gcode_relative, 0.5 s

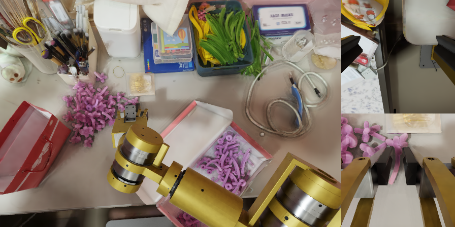R 576 7 18, 60 1 -80, 3 -100 1, 16. L 339 482 150, -3 0 -100, -3 -100 0, 91. Camera 332 -49 774, 28 -8 -96, -6 -100 6

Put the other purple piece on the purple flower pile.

T1 G91 G1 X-1.6 Y1.5 Z1.7 A0.4 B0.1 C-0.2 S3.8
